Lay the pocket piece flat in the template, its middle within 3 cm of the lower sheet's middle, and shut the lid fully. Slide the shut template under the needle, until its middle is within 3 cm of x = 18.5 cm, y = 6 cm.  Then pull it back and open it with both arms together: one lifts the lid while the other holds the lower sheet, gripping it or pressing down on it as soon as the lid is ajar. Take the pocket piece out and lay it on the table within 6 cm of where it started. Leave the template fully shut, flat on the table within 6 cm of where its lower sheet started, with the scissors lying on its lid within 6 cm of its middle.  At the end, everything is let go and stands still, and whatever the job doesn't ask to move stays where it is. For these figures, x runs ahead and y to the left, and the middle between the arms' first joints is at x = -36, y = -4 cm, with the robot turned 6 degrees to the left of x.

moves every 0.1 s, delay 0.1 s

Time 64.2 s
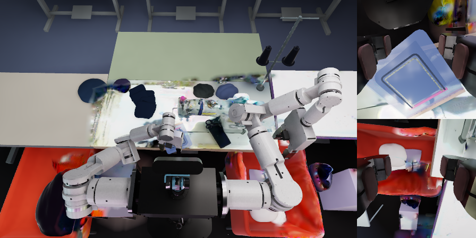C562 R629765346501600497502503600101e586720372 L484844374498600495405499531102e420778365

L497500514e500498501
L498500512e502499500
L498500511
L498500513
L498500514500501500500
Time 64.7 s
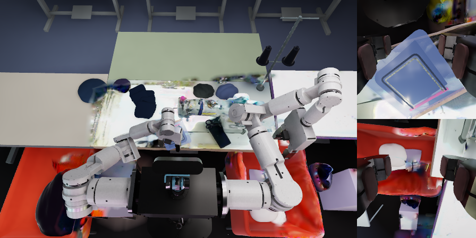C562 R629765346501600497502503600101e586720372 L483844381498600494405499532102e419776366

L498500512
L498500512
L497500513
L497500514
L498500511
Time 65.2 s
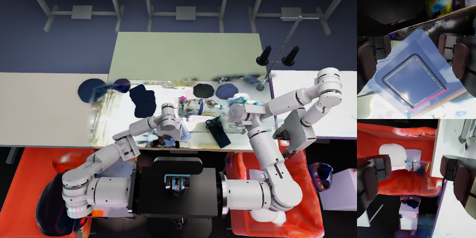C562 R629765346501600497502503600101e586720372 L482844387498600494406500534102e419773368

L498500512500501501500
L498500514
L497499514
L498499511
L498500512
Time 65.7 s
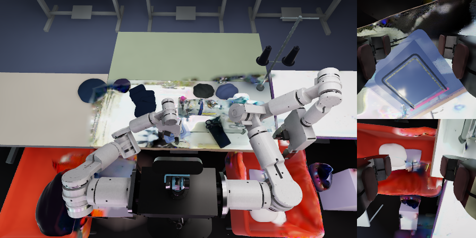C562 R629765346501600497502503600101e586720372 L482844394497600494406499535102e419770371

L497500514500501500500
L498500513
L498500511
L497498510
L498497510
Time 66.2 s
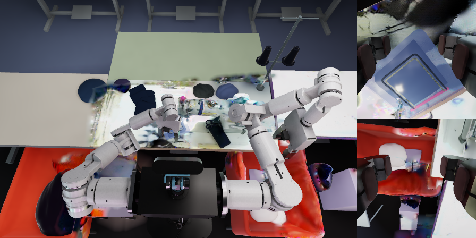C562 R629765346501600497502503600101e586720372 L481844400497600494407499536102e418767372

L498497509
L498497508501501500500
L499498506
L499484500
L498470496
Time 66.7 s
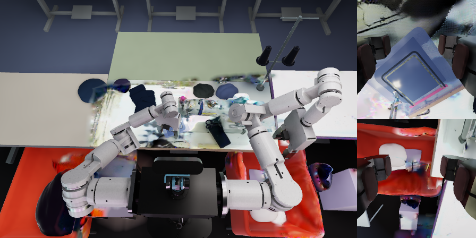C562 R629765346501600497502503600101e586720372 L480841404497600495407499536102e418764373

L500480499
L501495501
hold
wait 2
R497505501500500503492 L499500504500498498489
R494510502500500506492 L498500509501496496489
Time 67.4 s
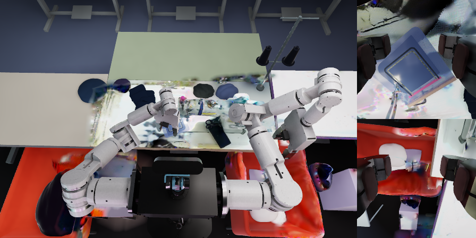C562 R628765346499600497502503600089e587720372 L480835405498600496406499535090e417762375

R493512502500501506500 L497500510501495496500
R493512501500501506500e497500499 L497500510501495496500
R493512501500500507500e495497498 L497500510501495496505
R492509502500500506500 L498500508501496497500e485498503
R493509502500500505492 L498500509501496497486e484498503
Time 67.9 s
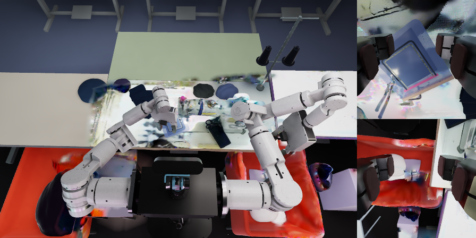C562 R625771347488599498502503600091e587720372 L479835409506600497404507526087e412764375

R493511502500500506494 L496501510501496497488
R493512502500501506507e496496499 L497500510501496496500
R493512502500501506500e493493498 L497500510501495496500
R491511503501500507500 L497500510501495496500
R493509501500500506505 L498500508501496497500
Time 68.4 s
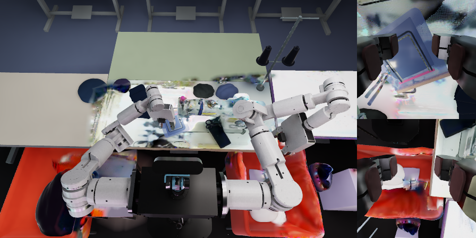C562 R621777348476597499503502600087e587720372 L478835414513599500403513519073e405765375

R494510501500500505491 L497500508501496497489
R494511502500500506493e496493498 L498499509501496496490e485502500
R493512502500501507509e495489498 L497500510501495496506e484502499
R491511502500500507500 L496500511501495496500
R492511502500500506500 L497500510501496496500
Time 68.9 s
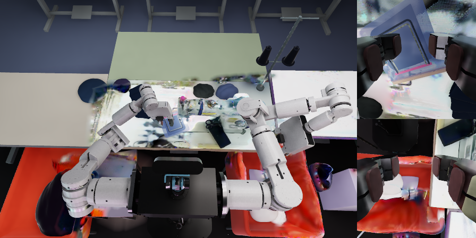C562 R617783349465594499502502600073e588719372 L477835420520598503403520511063e399768375

R494510501500501505505 L497500508501496497500
R494510501500501506493e500492499 L498500509501496497488
R493511502500500506492e499489499 L498500510501496496492
R491511503500500507505 L498500510501495496507
R492512502500500507500 L498500511501495496500
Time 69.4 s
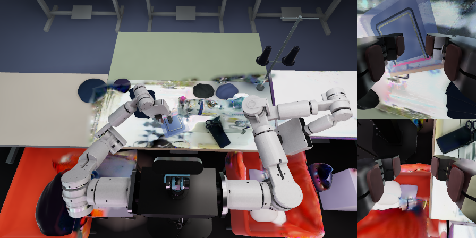C562 R614789351455589500503501600070e590718372 L477834425526596506404526504050e394771373

R493512501500500506500e505497500 L498500511501496496500
R494509501500501505500e502491499 L498501509501496497500
R493509502500501506496 L499501510501496497494
R493511502500500506492 L500501512500496496495
R493511502500500506500 L500501513500495496507
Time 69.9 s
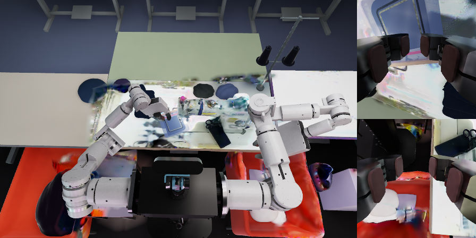C562 R610794352446584501503501600057e593718372 L477834431533594510406533497040e391774371

R493511502500500507500e508498500 L500501513500495496500
R493512501500501507500e509496500 L501501513500495496500
R493509502500501505500 L500501511500496497500
R494509502500500505492 L501502511500497497496
R493509501500500505495 L502502513500497497500
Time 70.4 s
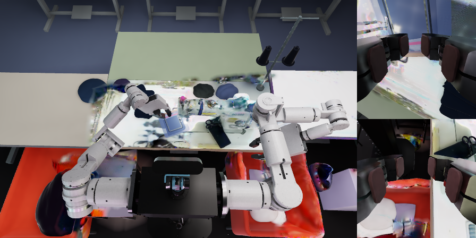C562 R607800353437577502503501600042e598720372 L478835437538591513409540489021e389776370

R493509501500500505509 L502502513499496497509
R494509501500500505500e508501500 L503502514499496497500
R494509501500501505500e509500500 L503502514499496497500
R493508501500501505500 L503501513499496497500
R493508501500500505505 L503502513499497497506
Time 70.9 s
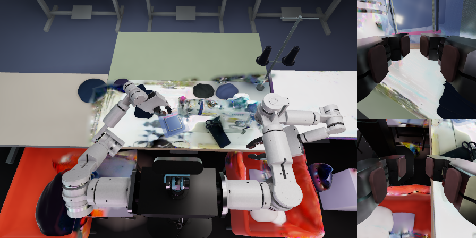C562 R603804354430571502504501600053e602723372 L479838444542590513412544481036e389776370

R496505501500500503500 L502501507
R495505500500500503492 L501501507500498498496
R492507501500500505495 L503502512500496497500
R491509501499501506509 L503503513499496497510
R491509500500501506500 L503503512499497497500
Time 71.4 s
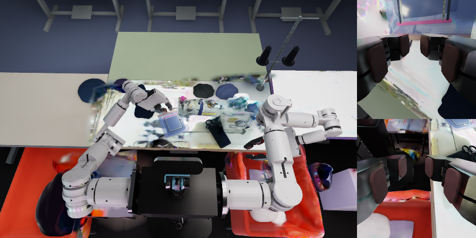C562 R600809355424565503504501600046e605726372 L480839450546588515416548476028e390776370

R491508500500500506500 L503502513499496497500
R491508501500500505500 L503502513499496497500
R493507500500500504505e505502500 L503502510500497498505
R492507500500501504496 L502504505
R489506501501503504500 L501506501e497499500
